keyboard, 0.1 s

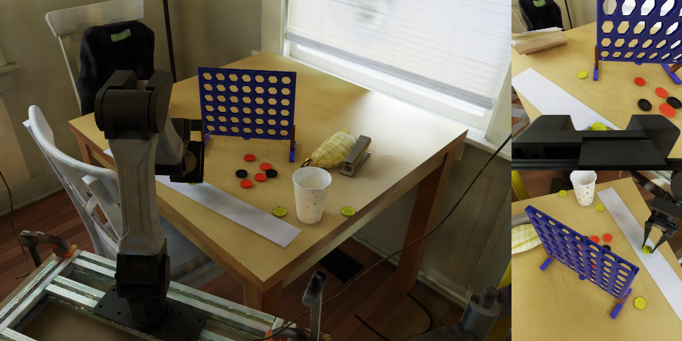R -163 700 932, 6 57 82, 100 -1 -7, 27. Camera 726, 0 59 81, 100 0 0

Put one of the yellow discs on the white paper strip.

> f1 x16
